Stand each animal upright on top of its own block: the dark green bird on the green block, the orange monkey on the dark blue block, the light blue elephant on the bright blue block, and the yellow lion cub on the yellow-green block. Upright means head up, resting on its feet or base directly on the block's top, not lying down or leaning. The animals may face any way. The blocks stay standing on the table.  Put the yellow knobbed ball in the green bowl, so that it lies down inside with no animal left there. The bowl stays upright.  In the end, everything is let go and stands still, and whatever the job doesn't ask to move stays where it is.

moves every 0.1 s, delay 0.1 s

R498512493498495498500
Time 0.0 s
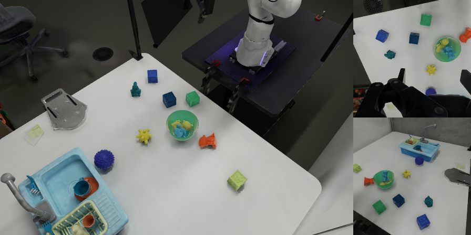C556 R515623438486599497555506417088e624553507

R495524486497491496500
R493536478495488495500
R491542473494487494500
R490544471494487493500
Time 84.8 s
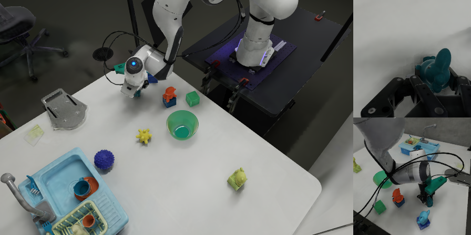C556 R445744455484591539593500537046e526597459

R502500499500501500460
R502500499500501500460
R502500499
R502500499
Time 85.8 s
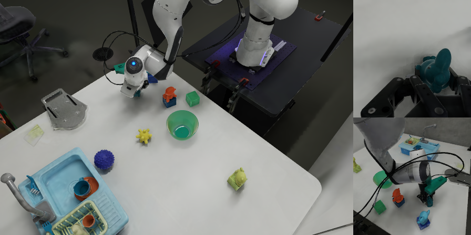C556 R445743455484591539593501536046e527596459

R521428499500515499490
R533419498500518498490
R533438499500514498490
R545443498499514497490
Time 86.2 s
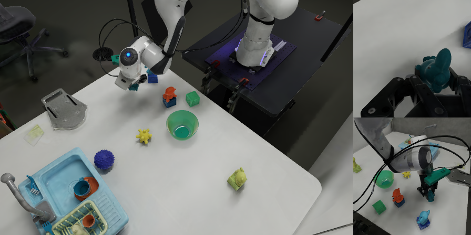C556 R445727453488590541597502525046e531586460

R555447497499516497490
R567448495499519497490
R574446493499520498490
R559458495499515498490
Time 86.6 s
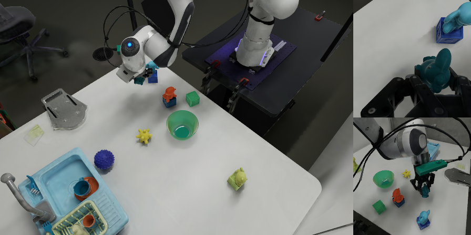C556 R457713451495590543600502509046e540575461

R556466497499513498490
R554473499498512498490
R556476498498513498490
R545480499498510498490
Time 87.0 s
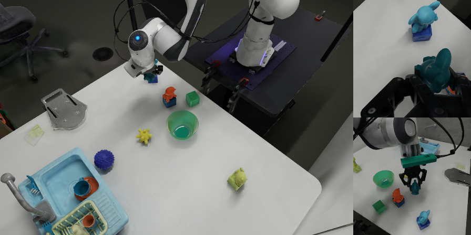C556 R470705448500590543600501496046e548566462

R547480497499510498490
R550482496499511498490
R556483494499513498490
R546485496498510499490
